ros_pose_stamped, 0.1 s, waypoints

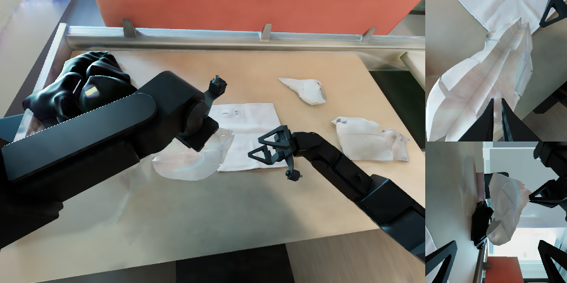R 394 12 165, 0 100 0, -1 0 100, 100. L 385 198 271, 16 -18 -97, -70 -71 1, 8. Camera 181 219 648, 44 -14 -88, -11 -99 10
right_pose: {position: {x: 0.3936, y: 0.0123, z: 0.1653}, orientation: {x: -0.004, y: 0.708, z: 0.706, w: 0.003}}
right_gripper: {position: 0.0997}
left_pose: {position: {x: 0.3849, y: 0.1976, z: 0.2711}, orientation: {x: 0.918, y: -0.377, z: 0.110, w: 0.053}}
left_gripper: {position: 0.0085}

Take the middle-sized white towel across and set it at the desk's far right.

right_pose: {position: {x: 0.3945, y: 0.0123, z: 0.1653}, orientation: {x: -0.005, y: 0.707, z: 0.707, w: 0.004}}
left_pose: {position: {x: 0.3871, y: 0.1963, z: 0.2824}, orientation: {x: 0.915, y: -0.379, z: 0.127, w: 0.050}}
left_gripper: {position: 0.0000}
